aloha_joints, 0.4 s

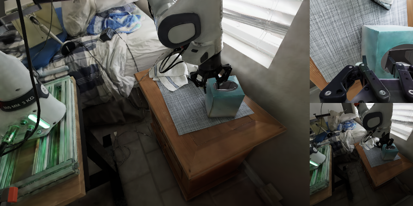R joints -3 37 -11 -118 8 165 99, 608 -170 391, 17 -12 -98, 88 -44 20, 44. Camera 280 -503 815, 18 65 -74, 91 -39 -12
[-0.050, 0.649, -0.193, -2.052, 0.139, 2.881, 1.730, 0.50]

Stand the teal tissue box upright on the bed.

[-0.100, 0.669, -0.145, -2.032, 0.160, 2.885, 1.697, 0.50]
